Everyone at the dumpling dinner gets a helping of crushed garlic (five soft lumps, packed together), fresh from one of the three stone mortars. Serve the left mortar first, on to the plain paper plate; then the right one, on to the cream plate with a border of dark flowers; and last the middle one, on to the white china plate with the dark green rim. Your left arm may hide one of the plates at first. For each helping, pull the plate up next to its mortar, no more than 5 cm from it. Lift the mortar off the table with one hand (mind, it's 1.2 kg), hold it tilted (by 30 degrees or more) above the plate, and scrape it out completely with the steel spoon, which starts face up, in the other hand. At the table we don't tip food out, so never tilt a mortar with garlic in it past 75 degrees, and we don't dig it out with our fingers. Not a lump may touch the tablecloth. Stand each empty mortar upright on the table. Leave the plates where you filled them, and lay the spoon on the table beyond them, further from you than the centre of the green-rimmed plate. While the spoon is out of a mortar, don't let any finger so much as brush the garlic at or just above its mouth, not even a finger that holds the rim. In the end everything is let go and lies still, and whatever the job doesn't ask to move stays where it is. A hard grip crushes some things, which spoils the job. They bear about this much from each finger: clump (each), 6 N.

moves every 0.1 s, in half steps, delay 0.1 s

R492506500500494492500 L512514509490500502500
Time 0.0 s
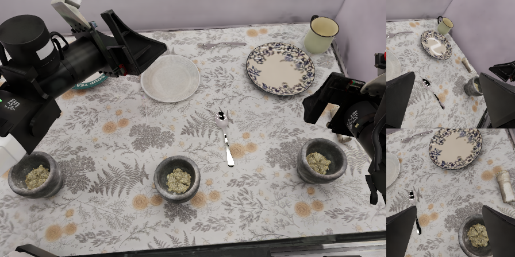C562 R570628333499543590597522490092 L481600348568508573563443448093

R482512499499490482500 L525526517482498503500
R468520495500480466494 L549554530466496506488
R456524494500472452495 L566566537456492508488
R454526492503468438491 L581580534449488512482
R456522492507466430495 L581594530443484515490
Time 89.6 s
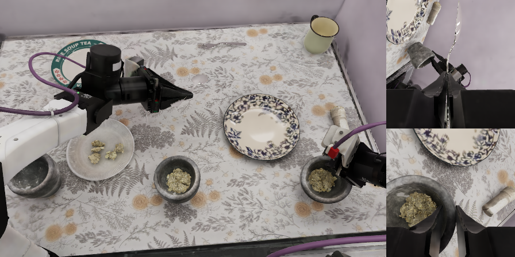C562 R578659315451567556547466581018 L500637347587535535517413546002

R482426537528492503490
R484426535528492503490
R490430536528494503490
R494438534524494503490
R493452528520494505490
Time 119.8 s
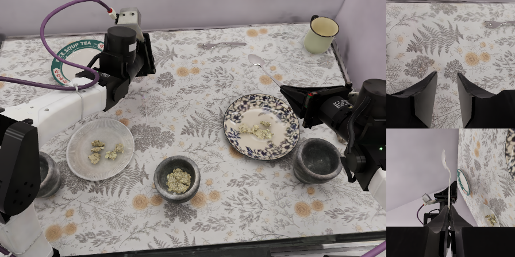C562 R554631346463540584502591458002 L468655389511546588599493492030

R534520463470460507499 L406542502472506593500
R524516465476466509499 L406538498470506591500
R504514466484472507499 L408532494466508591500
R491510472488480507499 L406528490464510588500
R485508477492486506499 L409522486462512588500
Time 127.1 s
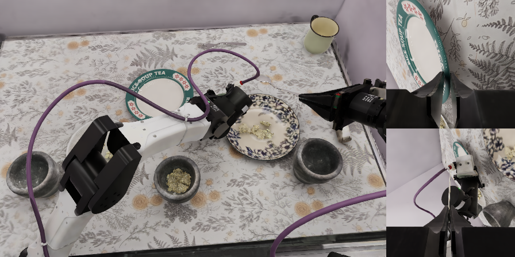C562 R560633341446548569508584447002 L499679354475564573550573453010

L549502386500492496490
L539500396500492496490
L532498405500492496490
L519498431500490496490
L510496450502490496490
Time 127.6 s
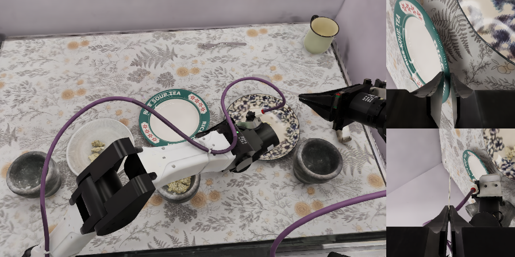C562 R560633341446548569508584447002 L508679338477565573549572451011

L501498472502490498490
L497498482502490498490
L497498488502492498490
L494498490502492498490
L494500490502494498490
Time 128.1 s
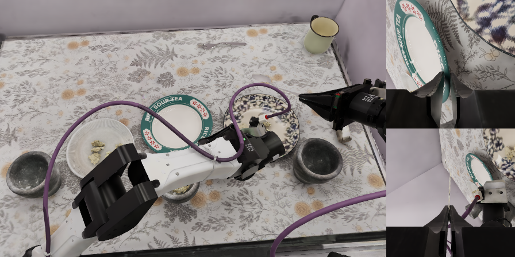C562 R560633341446548569508584447002 L508679336476565572550572452010

L494500490502494500490
L494500490
L496500492
L496500496
hold
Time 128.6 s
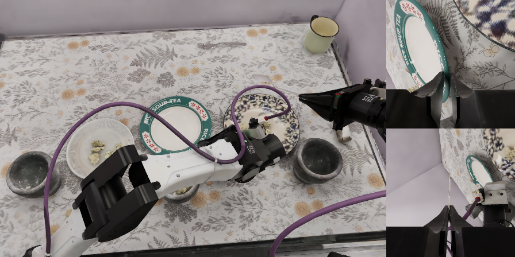C562 R560633341446548569508584447002 L508679334475564572552572454010

hold
hold
hold
L500500502500500500532
L500500502500500500532
L500498504500500500529
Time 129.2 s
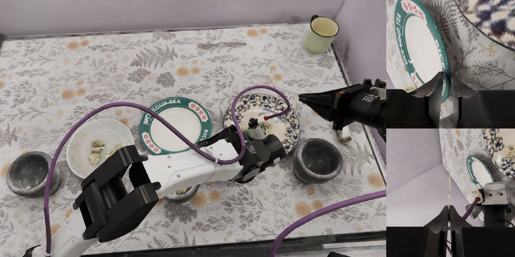C562 R560633341446548569508584447002 L508680334474565572553571455039

L500492504
L500492504
L500492504
L498494504
L498494502
L498496502
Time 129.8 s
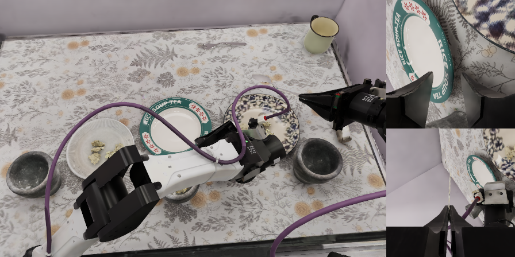C562 R560633341446548569508584447002 L508680334475565572553571455041

L504494496
L508490492
L517480487500502498500
L521474481498504494500
L521456477493508482500
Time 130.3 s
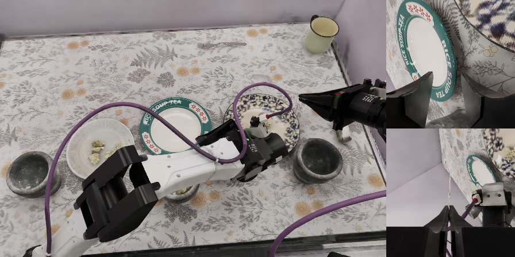C562 R560633341446548569508584447002 L510677334476565572553571454041

L519436477489512469500
L515398483486518451500
L514364491487522435500
L514352497485524425500
L512358505485526423500
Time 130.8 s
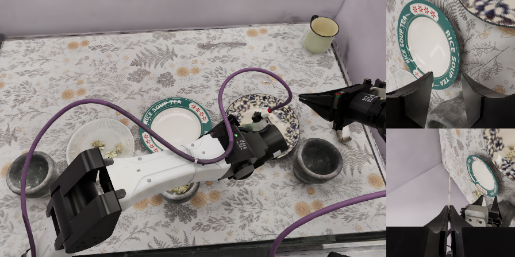C562 R560633341446548569508584447002 L511661330498574568563554443041

L492388496483528429500
L475410483481530433500
L448438462481530437500
L430450449485530437500
L431476439491528442500
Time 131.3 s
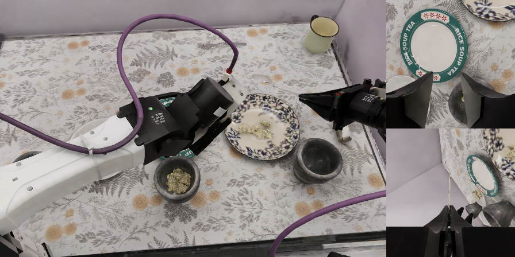C562 R560633341446548569508584447002 L498645326531576557571521432041

L441494437495528444500
L472518453500526452500
L494538466502524460500
L517538485505518470500
L526532497507514476500
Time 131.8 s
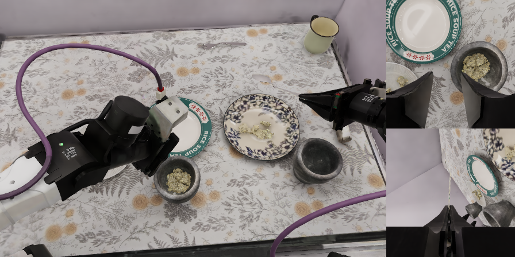C562 R560633341446548569508584447002 L484652316551571549567503426041

L530506507509510480500
L528490511511508482500
L524484511509506484500
L518488509507506486500
L516492505505504488500
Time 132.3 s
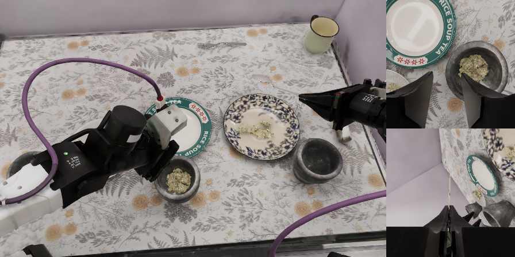C562 R560633341446548569508584447002 L486654316555568549566502424041

L514494505504504490500
L512494505504504492500
L508494502504502492500
L504494502
L502496500
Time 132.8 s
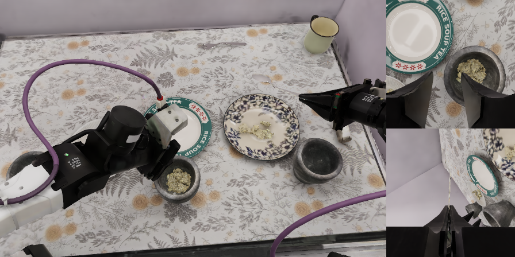C562 R560633341446548569508584447002 L488654316558565549564501423041

L500494502
L500496502
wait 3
L498512500
L498524502
L498542502
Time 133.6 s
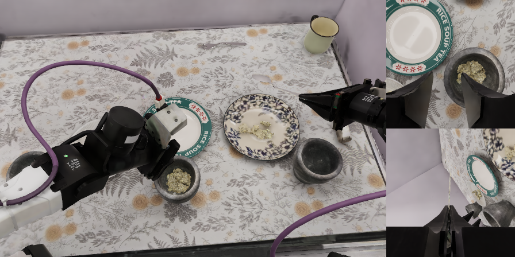C562 R560633341446548569508584447002 L488655317559564550564501423041

L498556502
L502558504500500502494
L506556506500500500494
L506544508500500500494
L506536506
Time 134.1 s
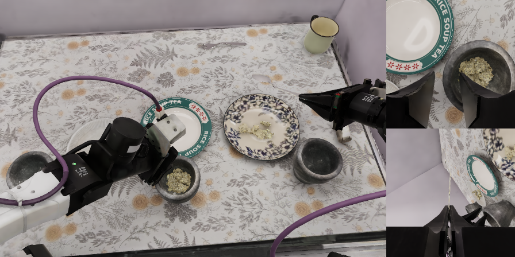C562 R560633341446548569508584447002 L487663316558564550564501423036

L506522506
L506514504
L504514502
L502514500
L500516500
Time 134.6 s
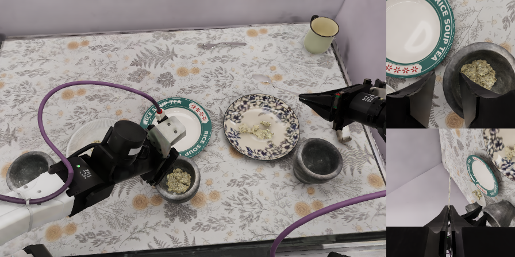C562 R560633341446548569508584447002 L488664317559562551564501424035

L498518498
L498516498
L498510498
L500504500498502502465
L500500500500502500465
